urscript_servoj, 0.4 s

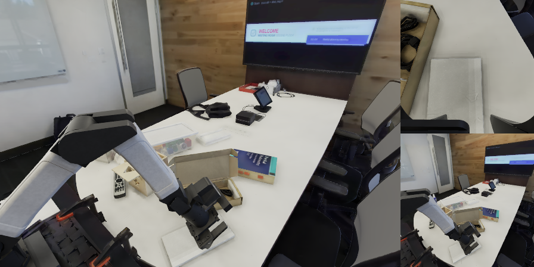R joints -31 138 73 5 -6 -4, 398 -224 49, 48 -16 -86, -42 -91 -6, 74. Camera 66 -485 652, 70 55 -46, 62 -78 -1
servoj([-0.5456, 2.4083, 1.2732, 0.0828, -0.1088, -0.0676])
rq_move(1)

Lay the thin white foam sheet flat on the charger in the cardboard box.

servoj([-0.5429, 2.4595, 1.2681, 0.1273, -0.1123, -0.0734])
